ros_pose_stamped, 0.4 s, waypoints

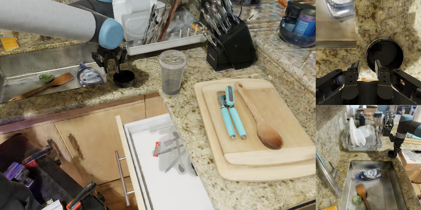R 550 92 246, 0 0 -100, 81 -59 0, 30. Camera 78 -483 782, 56 41 -72, 59 -80 0
pose: {position: {x: 0.5503, y: 0.0921, z: 0.2458}, orientation: {x: 0.891, y: 0.454, z: -0.002, w: 0.001}}
gripper: {position: 0.0300}

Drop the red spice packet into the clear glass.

pose: {position: {x: 0.5091, y: -0.0694, z: 0.2190}, orientation: {x: 0.935, y: 0.354, z: -0.001, w: 0.002}}
gripper: {position: 0.0299}
